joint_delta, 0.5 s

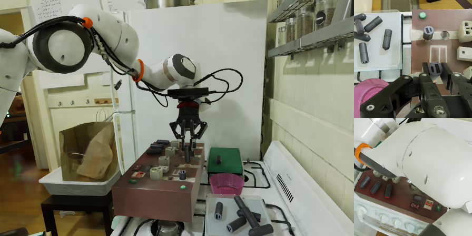R joints 11 30 11 -81 -27 78 -32, 564 76 185, -34 -52 -78, -82 57 -3, 21. Camera 278 -530 420, 38 90 -20, 92 -39 -4

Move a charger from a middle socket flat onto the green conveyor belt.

R505521499538497464480479
